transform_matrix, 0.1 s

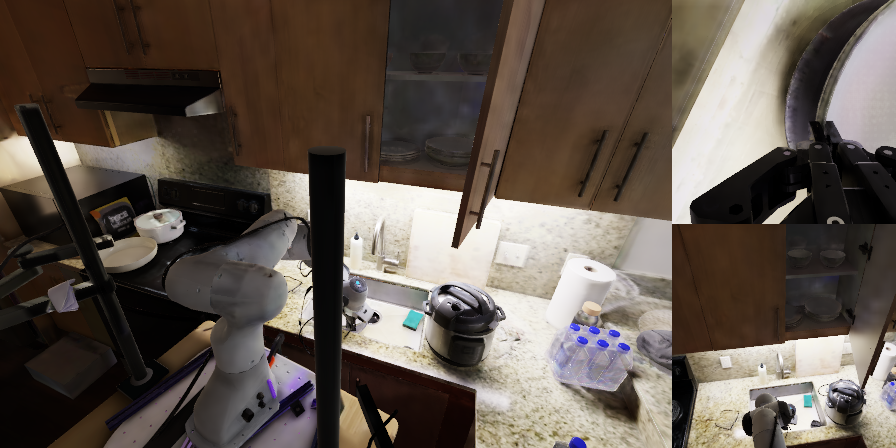R 615 23 82, 24 22 -95, 74 59 32, 5. Camera -332 -444 1182, 77 43 -48, 49 -87 0
matrix: -0.625 0.743 0.239 0.615 0.781 0.586 0.218 0.023 0.022 0.323 -0.946 0.082; gripper: 0.005

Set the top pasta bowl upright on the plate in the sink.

matrix: -0.625 0.742 0.240 0.614 0.780 0.594 0.196 0.020 0.003 0.310 -0.951 0.066; gripper: 0.000
